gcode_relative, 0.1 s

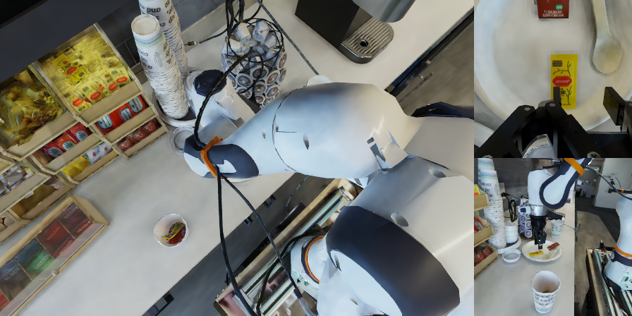R 426 -13 66, -4 2 -100, -62 78 4, 49. Camera 176 153 882, 23 -21 -95, -68 -74 0

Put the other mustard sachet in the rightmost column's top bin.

G91 G1 X0.1 Y-0.1 Z0.7 A0.2 B-0.1 C-0.1 S49.4
